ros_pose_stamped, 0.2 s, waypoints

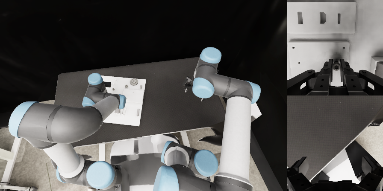R 323 -254 306, -2 0 -100, -68 -73 1, 85. L 471 266 44, 0 0 -100, -23 -97 0, 11. Camera -118 43 1085, 51 -3 -86, -10 -99 -2
right_pose: {position: {x: 0.3231, y: -0.2544, z: 0.3064}, orientation: {x: 0.931, y: -0.365, z: -0.006, w: 0.005}}
right_gripper: {position: 0.0849}
left_pose: {position: {x: 0.4707, y: 0.2661, z: 0.0436}, orientation: {x: -0.994, y: 0.114, z: 0.001, w: 0.001}}
left_gripper: {position: 0.0115}

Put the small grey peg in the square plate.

left_pose: {position: {x: 0.4708, y: 0.2660, z: 0.0438}, orientation: {x: -0.994, y: 0.114, z: 0.002, w: 0.001}}
left_gripper: {position: 0.0001}
